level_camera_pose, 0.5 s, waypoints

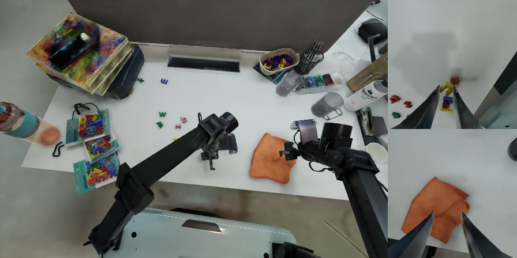R 353 640 174, -4 91 41, 99 -1 11, 50. L 45 691 173, -1 100 -1, 7 -1 -100, 24. Camera 739, -1 93 36, 100 1 0
R588660294496591541599499511050 L511673293499600499507499400024

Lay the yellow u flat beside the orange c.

R588660293496591541599499511050 L515675289499600500431500427000
